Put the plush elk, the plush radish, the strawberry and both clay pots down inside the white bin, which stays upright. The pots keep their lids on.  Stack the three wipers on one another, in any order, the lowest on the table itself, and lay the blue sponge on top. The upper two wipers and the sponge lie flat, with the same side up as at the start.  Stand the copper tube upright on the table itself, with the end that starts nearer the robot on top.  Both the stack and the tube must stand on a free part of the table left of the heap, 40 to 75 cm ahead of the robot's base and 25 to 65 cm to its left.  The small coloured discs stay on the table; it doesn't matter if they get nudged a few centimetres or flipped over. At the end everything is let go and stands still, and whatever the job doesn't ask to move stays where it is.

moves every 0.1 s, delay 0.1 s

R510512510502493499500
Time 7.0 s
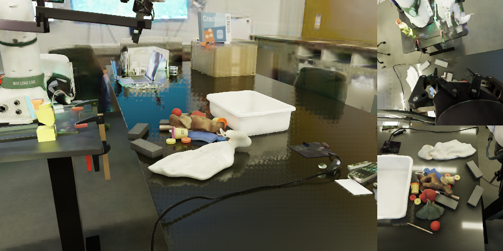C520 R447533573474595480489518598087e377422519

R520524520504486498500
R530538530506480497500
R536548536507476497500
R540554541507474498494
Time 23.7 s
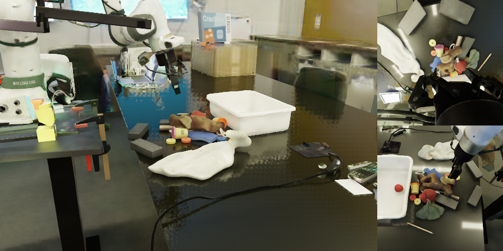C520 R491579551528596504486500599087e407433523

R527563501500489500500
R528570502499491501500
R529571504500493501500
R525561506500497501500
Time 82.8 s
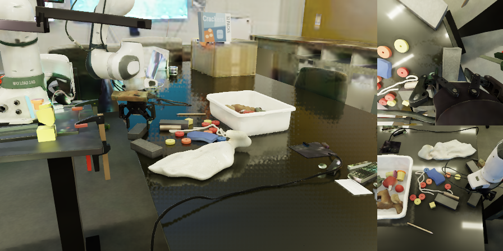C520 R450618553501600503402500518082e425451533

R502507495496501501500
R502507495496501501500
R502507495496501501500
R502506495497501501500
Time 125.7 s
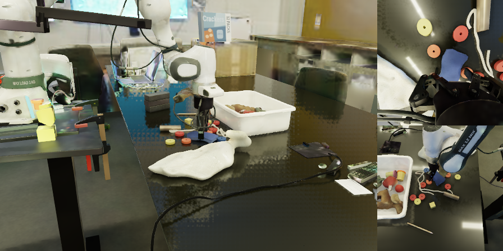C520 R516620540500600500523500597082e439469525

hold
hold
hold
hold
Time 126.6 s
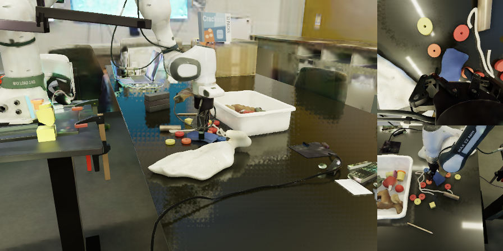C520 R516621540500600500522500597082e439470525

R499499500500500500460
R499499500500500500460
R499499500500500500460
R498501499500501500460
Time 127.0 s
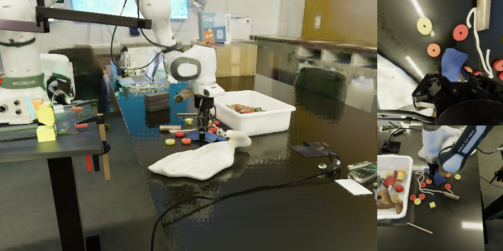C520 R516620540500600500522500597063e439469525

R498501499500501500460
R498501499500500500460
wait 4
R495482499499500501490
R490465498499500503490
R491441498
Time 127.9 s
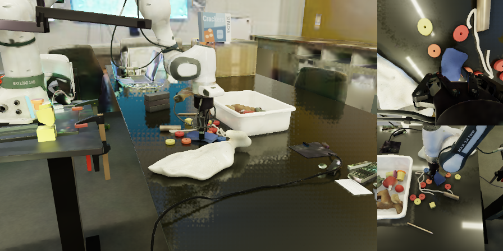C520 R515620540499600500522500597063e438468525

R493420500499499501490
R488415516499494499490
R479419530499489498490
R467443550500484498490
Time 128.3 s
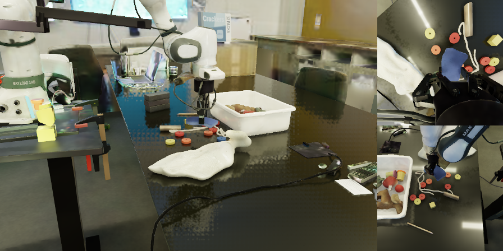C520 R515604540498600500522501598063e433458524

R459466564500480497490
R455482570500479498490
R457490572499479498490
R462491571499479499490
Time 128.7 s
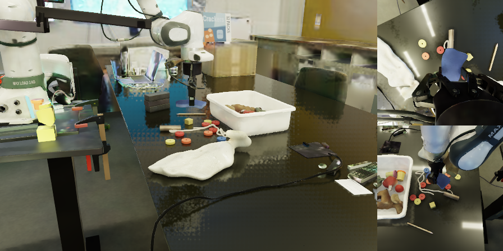C520 R503591561499600500502500600063e423447529

R466489571498479500490
R469490572498479500490
R471490573498479501490
R473491574498478500490
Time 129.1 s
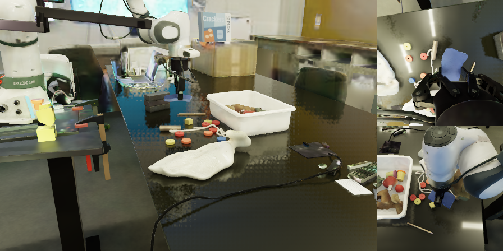C520 R490591584498600499480501598063e419446537

R475492576499477500490
R475494576499477499490
R474496577499477499490
R474496577499478499490
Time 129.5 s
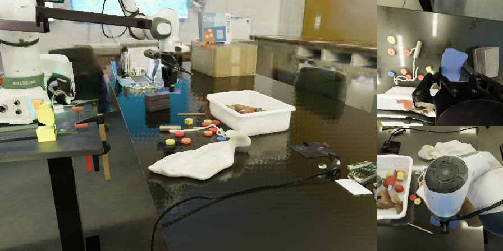C520 R478588606497600498459501591063e415447544

R473495578499478499490
R475497579500479499490
R476500580501479498490
R486514567503484497490
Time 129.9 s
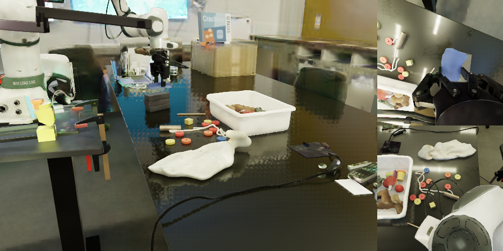C520 R466587629498600497440501580063e413451552

R494528554503489496490
R505533535503495496490
R513533524504500496490
R517524516503502496490
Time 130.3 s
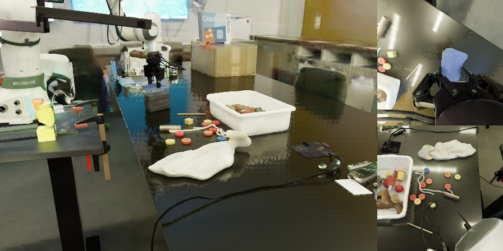C520 R459593642499600499431500572063e412458559

R517515512503503496490
R512504508501502498490
R507497504500501499490
R506495505
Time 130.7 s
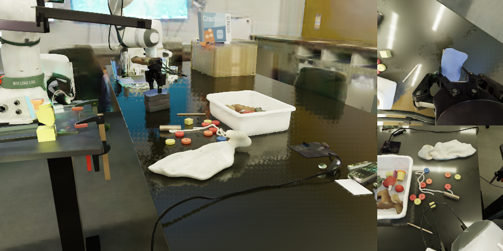C520 R461599642499600500431500573063e414462561

R506495505
R506495505
R506495505
R506495505
R505496504
R504497503
R502499502
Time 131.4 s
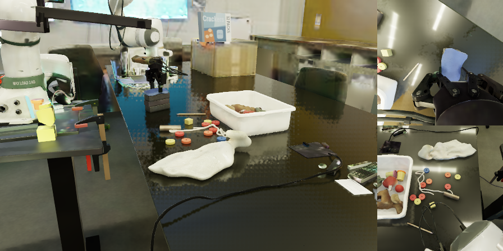C520 R462598643500600500431500573062e414462561

hold
hold
hold
hold
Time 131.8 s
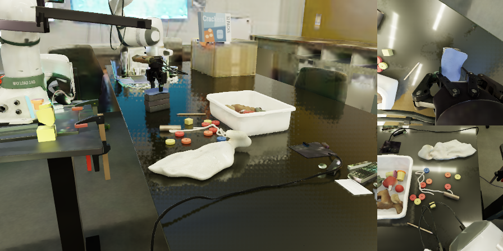C520 R462597643500600500432500573062e415462561

hold
hold
hold
hold
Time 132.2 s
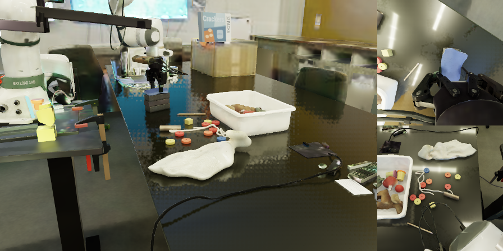C520 R462598643500600500432500573062e415462561

hold
R500500501500500500525
R500500500500500500525
R500500500500500500525
R500500500500500500518
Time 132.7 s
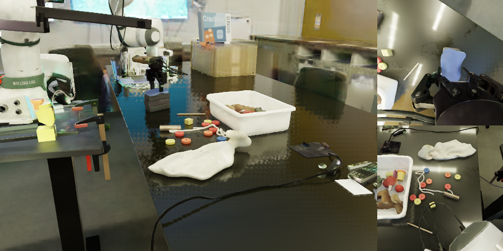C520 R462598643500600500432500573073e415462561

R500500500500500500509
hold
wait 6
R497483496499500502500
R495466491499500503500
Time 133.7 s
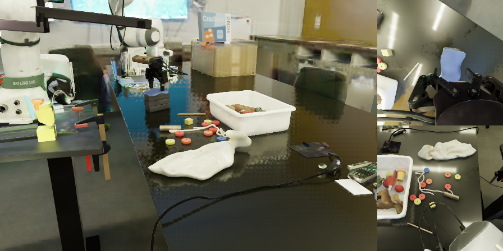C520 R462598643500600500432500573087e415462560

R496447484500503501500
R497432478501507499500
R498446455503513494492
R496467433504518491492
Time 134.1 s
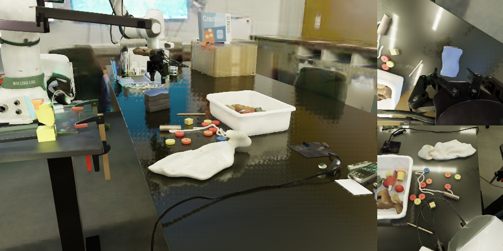C520 R464586642501600500435500576086e413456557

R495491416506521489489
R495507407506521488495
R493512404506522489490
R490510407506522490494
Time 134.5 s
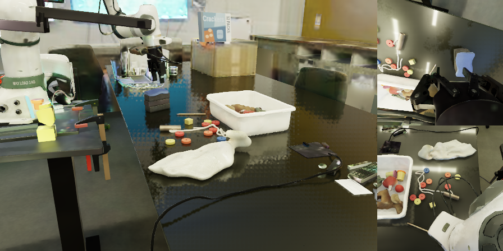C520 R467584622512599503452503588073e407444549

R489508411507522491490
R489507414507522492494
R490509416507523492489
R491512417507523493494
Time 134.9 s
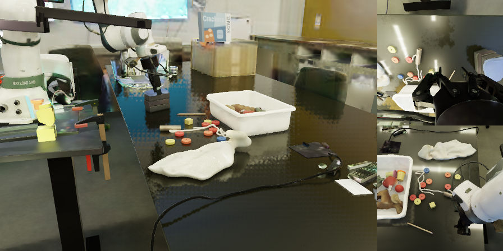C520 R468591596523597503473503596061e403440547

R492512423506522493491
R493514429506521492500
R497510446503515493494
R501505459500511495500
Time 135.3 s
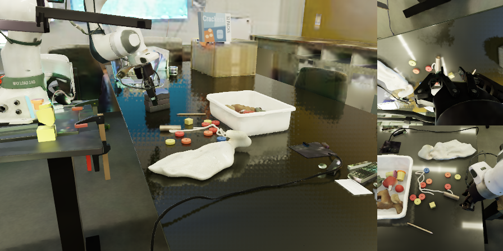C520 R467595572530595502495500600051e398441552

R502500477500506496500
R502496490501504497500
R500495496502502498500
R497495498
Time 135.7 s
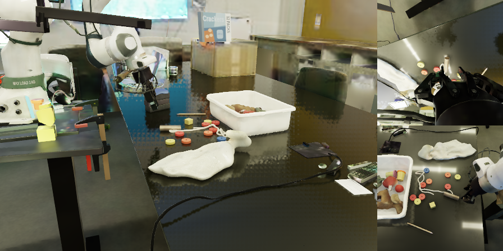C520 R468597564533594498501502600049e396444557

R497496498
R497496498
R497497498
R497497498
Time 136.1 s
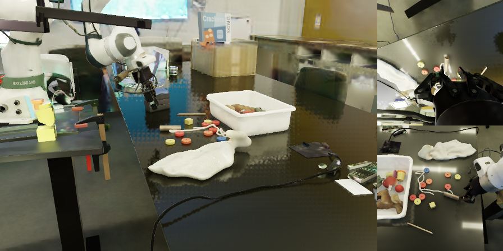C520 R468596564534594499502501600049e396444557

R498498499
hold
hold
hold
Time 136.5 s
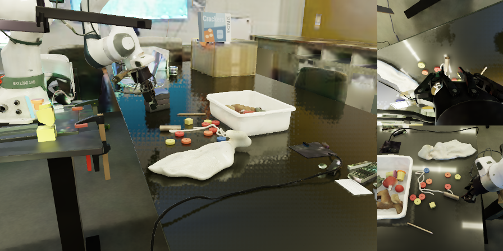C520 R467596564534594499502500600049e395444558

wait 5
R506513502502501500500
R512527503504502499500
R518544502503502499500
R522558500
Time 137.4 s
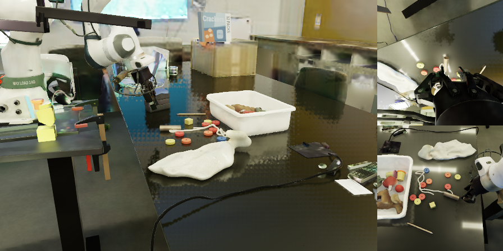C520 R468597565535594501503497600049e397446559

R522560500
R519557502
R516549503
R513542504
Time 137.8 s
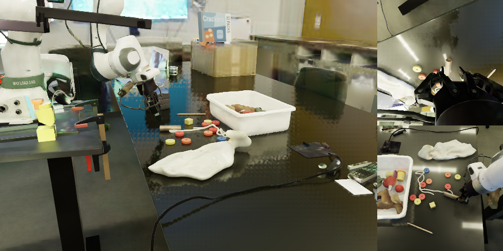C520 R473609563536593501502498600049e405457565

R510535504
R509529504e519527503
R503522502500501502500e514517501
R498515500498499502500
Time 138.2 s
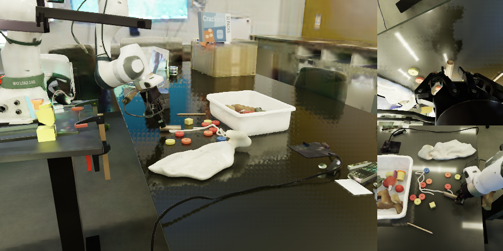C520 R476616564536593501503498600049e408464567

R497511498498498502500
R497511498498499502500
R497511498498499502500
R497511498
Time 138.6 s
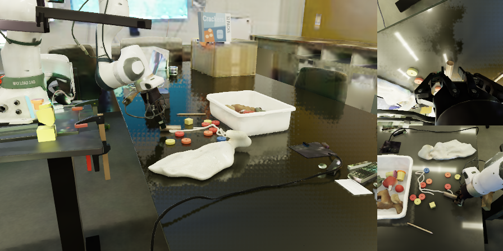C520 R476617564536593501502499600049e409465567

R497511498
R497511498
R497510499
R498508500
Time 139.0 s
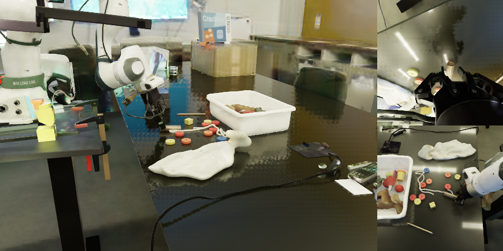C520 R476618563535594500501500600049e409466567

R500505501
R501503500
hold
hold
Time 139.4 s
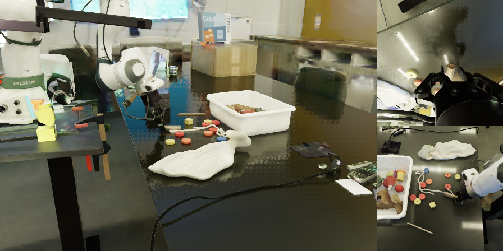C520 R476620563534594499500501600049e410467568

hold
R498499501
R498499501
hold
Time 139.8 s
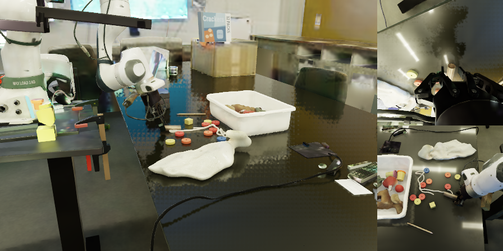C520 R476620563534594499501500600049e410467567

hold
hold
hold
hold
R499499500500500500460
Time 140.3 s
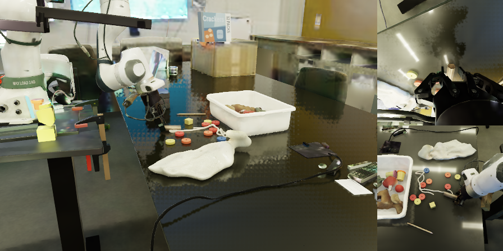C520 R476620563534594499501500600049e410467567

R499499500500500500460
R499499500500500500460
R499499500500500500463
R499499500500500500473
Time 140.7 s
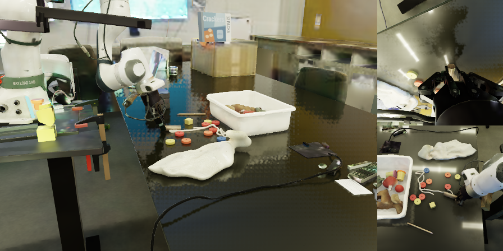C520 R476620563534594499501500600025e410467567

R499499500500500500476
R500499500500500500476
R500499500500500500476
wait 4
R500482498499500501490
R499465497497499502490
R498448504500502508490
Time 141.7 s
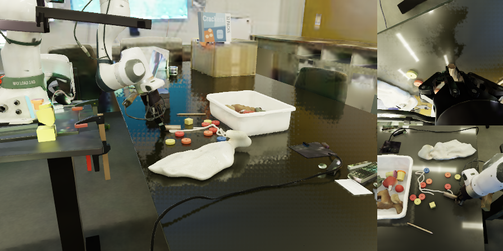C520 R475619564534594499501501600023e411465565

R496437513503505513490
R495446519506507516490
R499457519508506516490
R500473516508505517490
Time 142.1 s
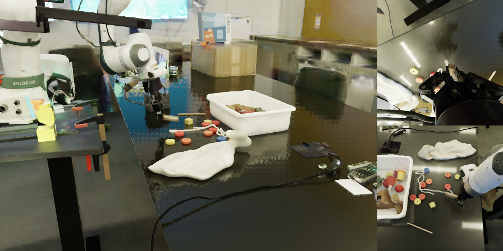C520 R473607568521598499507499600023e413449549

R498489517508504518490
R491497526512507524490
R485499536515510529490
R481495544518513534490
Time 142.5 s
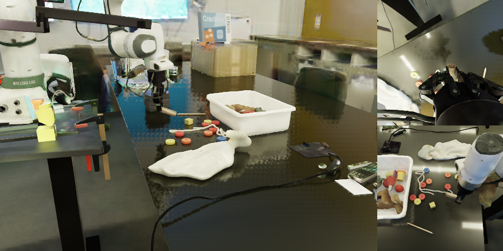C520 R470600572502600506515494599023e420443526

R482492549520514536490
R483491553522516537490
R484490556523517538490
R484490557522518539490
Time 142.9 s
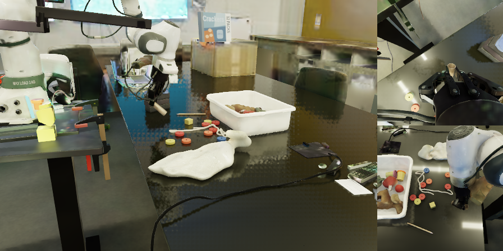C520 R462596582469593522533489594023e427448512

R486489558521520539490
R488488558521521539490
R489486558520521540490
R490489557520520539490
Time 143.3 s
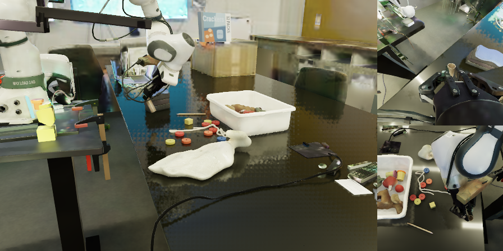C520 R453592594444571543553491584023e436460503

R491493556519520539490
R496511548517516530490
R501528540515513522490
R507535530511509512490
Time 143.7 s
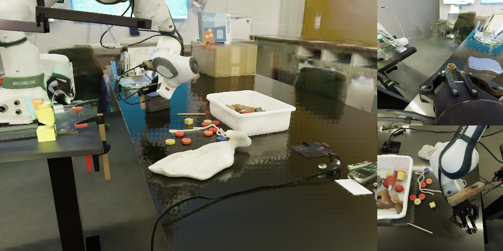C520 R447592606432543560565499576023e443477499

R510535522508507505490
R513529515506505501490
R514522512503503498490
R513514508500504499490e502508511
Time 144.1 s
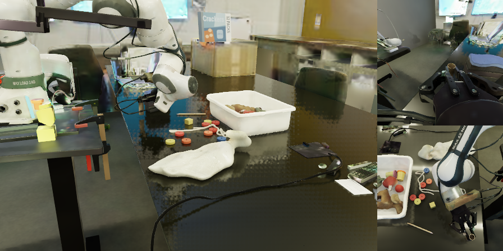C520 R445600611432533565569499572023e446491498

R512508505498504500490
R511506505498504500490
R511505504499504500490
R511504504499504500490
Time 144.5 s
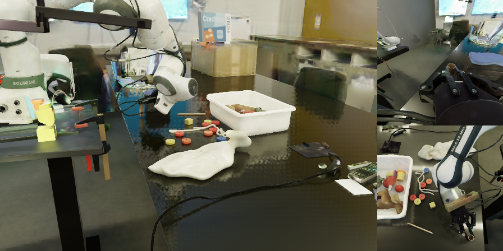C520 R446602611432533565569500572023e447492499

R511504505499504500490
R511504505499504500490
R511504505499504500490
R509504504499503499490
R506503503
R503502501
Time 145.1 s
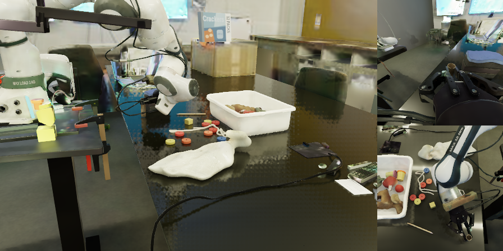C520 R448603612434533567571501570023e447492500

hold
hold
hold
hold
